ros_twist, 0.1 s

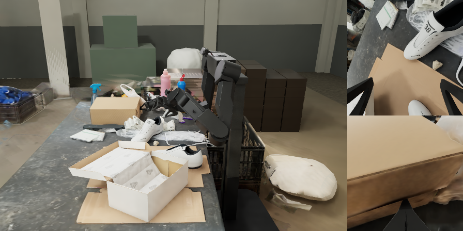R 489 -333 76, 83 -36 -42, -39 -92 1, 0. L 382 176 221, 66 -30 -69, -75 -37 -55, 99. Camera 484 1844 811, -10 -93 -34, -99 11 0

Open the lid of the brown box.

right_twist: {linear: {x: 0.001, y: -0.001, z: 0.115}, angular: {x: -0.09, y: -0.19, z: -0.03}}
right_gripper: {position: 0.000}
left_twist: {linear: {x: 0.018, y: -0.066, z: -0.012}, angular: {x: 0.49, y: 0.22, z: -0.56}}
left_gripper: {position: 0.099}
